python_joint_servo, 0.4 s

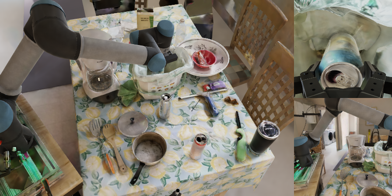R joints -201 -47 72 -114 -80 83, 752 -95 168, 3 17 -98, -97 23 1, 63. Camera 69 -816 1141, 41 48 -78, 77 -64 0
arm.servo_j([-3.502, -0.820, 1.260, -1.983, -1.400, 1.446])
arm.gripper.move(0.063)

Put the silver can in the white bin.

arm.servo_j([-3.503, -0.844, 1.240, -1.939, -1.400, 1.445])
arm.gripper.move(0.076)
